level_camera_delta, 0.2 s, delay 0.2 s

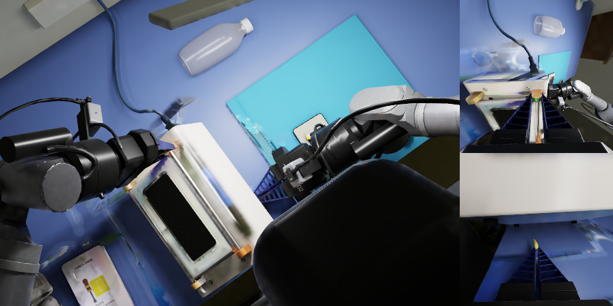R 48 1129 79, -80 29 -52, -54 0 84, 7. L -110 986 157, 54 78 33, 63 -63 45, 20. Camera 1162, 0 99 15, 100 0 0

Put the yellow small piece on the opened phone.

R597487553503516492493 L500500500500500500480
